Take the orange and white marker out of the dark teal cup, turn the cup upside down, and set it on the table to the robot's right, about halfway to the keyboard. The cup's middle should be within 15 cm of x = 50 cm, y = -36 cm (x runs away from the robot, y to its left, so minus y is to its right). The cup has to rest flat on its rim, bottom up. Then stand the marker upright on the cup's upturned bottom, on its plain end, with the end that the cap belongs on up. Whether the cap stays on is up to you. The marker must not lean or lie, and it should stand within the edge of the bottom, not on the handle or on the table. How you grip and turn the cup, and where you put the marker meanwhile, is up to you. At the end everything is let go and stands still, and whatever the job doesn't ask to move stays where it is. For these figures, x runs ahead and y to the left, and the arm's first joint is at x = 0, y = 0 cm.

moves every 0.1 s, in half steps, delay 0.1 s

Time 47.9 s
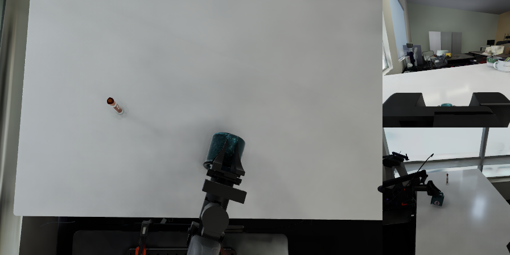C580 R526695277529493595596502471022

R501520496492500499513
R502514498
R502506500
hold
hold
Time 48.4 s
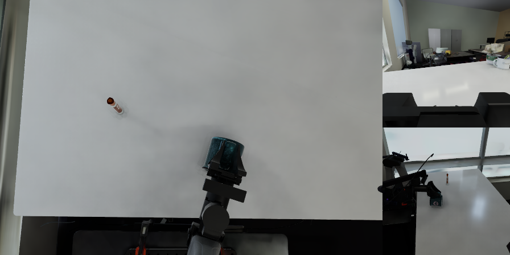C580 R527697276530496595595501470035

R498502500492500501500
R498502498485500505500
R498484498471500509500
R500464502462500513500
R500466502448500515500
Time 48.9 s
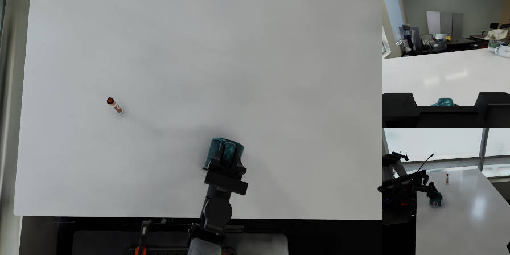C580 R526703274529518594595500470035

R500468502442500518500
R500470502436500519500
R500472502434500520500
R504474509436500519500
R505474517436500519500
